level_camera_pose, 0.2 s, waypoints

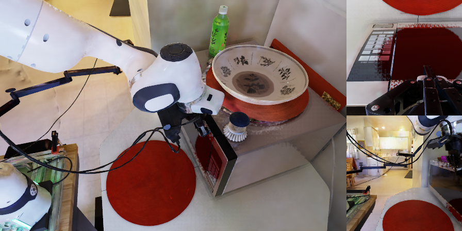R 96 585 450, 27 96 10, -32 -1 95, 0. Camera 851, 0 74 67, 100 0 0
R524646363527596510468499595000

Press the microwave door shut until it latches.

R516642359532594511467500594002
